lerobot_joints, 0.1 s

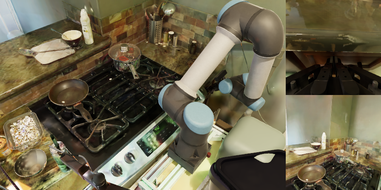R joints -285 -49 126 -157 -45 250, 500 188 126, 5 71 -70, 100 0 7, 1. Camera -534 -210 1052, 52 50 -69, 69 -72 0
{"j1.pos": -284.6, "j2.pos": -48.6, "j3.pos": 125.6, "j4.pos": -156.7, "j5.pos": -45.3, "j6.pos": 249.6, "grip.pos": 2}

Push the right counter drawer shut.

{"j1.pos": -284.0, "j2.pos": -48.2, "j3.pos": 125.4, "j4.pos": -156.9, "j5.pos": -45.0, "j6.pos": 250.1, "grip.pos": 0}
